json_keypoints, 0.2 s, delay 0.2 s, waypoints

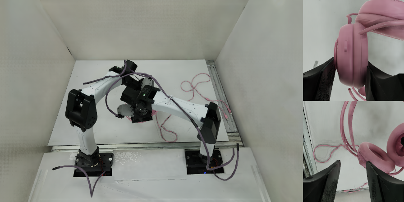R 199 14 176, 17 17 -97, 97 16 19, 45. L 344 28 139, -5 -69 -73, -99 11 -4, 45. Camera -121 -4 857, 51 -2 -86, -2 -100 0
{"right": {"points": [179.1, -6.4, 292.1, 167.5, 8.5, 169.2, 230.6, 18.8, 181.8]}, "left": {"points": [349.9, 110.3, 226.1, 312.3, 31.5, 137.7, 376.6, 24.5, 140.3]}}

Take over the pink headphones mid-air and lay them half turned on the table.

{"right": {"points": [170.7, -32.2, 307.1, 159.0, -14.6, 184.5, 223.4, -12.0, 196.3]}, "left": {"points": [345.3, 136.4, 227.7, 349.7, 50.0, 143.9, 369.7, 53.0, 144.4]}}
